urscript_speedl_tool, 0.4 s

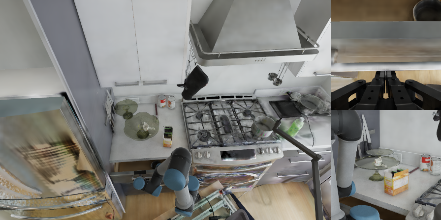R -186 1588 695, -3 88 47, 100 -1 7, 1. Camera 1503, 0 74 68, 100 0 0

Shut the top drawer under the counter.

speedl(in_tool([0.119, 0.000, 0.063, 0.00, 0.00, 0.00]), a=5)
rq_move(255)
